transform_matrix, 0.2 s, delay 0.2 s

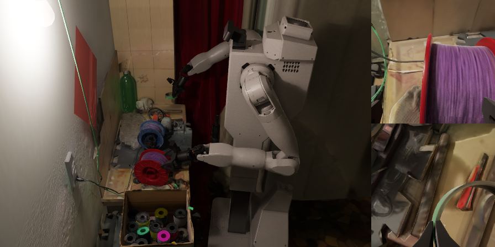R 508 -468 193, 45 34 -82, 52 -85 -7, 2. L 435 234 201, 92 -4 -40, -2 -100 4, 89. Camera 127 1578 1379, 12 -82 -56, -99 -14 0
right matrix: 0.722 0.525 0.451 0.508 0.403 -0.849 0.342 -0.468 0.563 -0.065 -0.824 0.193; gripper: 0.002
left matrix: 0.402 -0.022 0.915 0.435 0.028 -0.999 -0.037 0.234 0.915 0.041 -0.401 0.201; gripper: 0.089

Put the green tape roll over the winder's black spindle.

right matrix: 0.532 0.744 0.405 0.455 0.603 -0.669 0.435 -0.436 0.595 0.013 -0.804 0.237; gripper: 0.000
